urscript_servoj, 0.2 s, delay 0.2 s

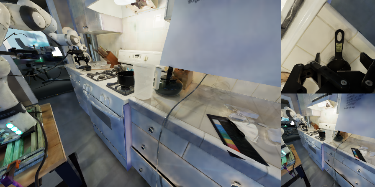R joints 43 40 5 -75 -6 121 7, 532 552 79, 9 6 -99, -68 74 -2, 87. Camera 203 -699 312, 64 60 -48, 69 -72 2
servoj([0.7431, 0.6943, 0.0913, -1.3025, -0.1035, 2.1108, 0.1292])
rq_move(0)

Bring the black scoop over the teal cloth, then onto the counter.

servoj([0.7402, 0.6225, 0.1012, -1.2565, -0.0937, 1.9955, 0.1223])
